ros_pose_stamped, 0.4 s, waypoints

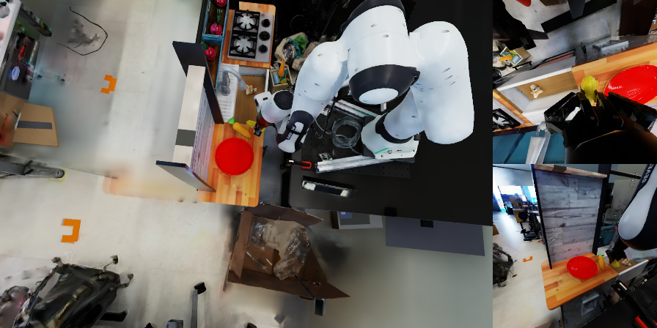R 491 -25 78, 23 -8 -97, 25 97 -2, 22. Camera 507 392 1144, 1 -21 -98, -99 -13 2
pose: {position: {x: 0.4906, y: -0.0251, z: 0.0777}, orientation: {x: 0.126, y: 0.985, z: -0.024, w: 0.118}}
gripper: {position: 0.0224}

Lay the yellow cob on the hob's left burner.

pose: {position: {x: 0.4784, y: -0.1951, z: 0.0919}, orientation: {x: 0.116, y: 0.986, z: -0.014, w: 0.119}}
gripper: {position: 0.0000}
